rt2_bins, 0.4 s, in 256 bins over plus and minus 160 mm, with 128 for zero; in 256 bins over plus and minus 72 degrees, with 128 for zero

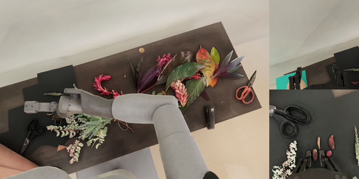R 365 151 21, 13 50 -86, 97 -26 0, 21. L 475 338 249, 81 -19 -56, -25 -97 -3, 72. Camera 115 -140 1018, 26 -8 -96, -28 -96 0

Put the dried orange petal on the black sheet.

0 126 124 138 128 128 128 179 128 128 128 128 128 128 0
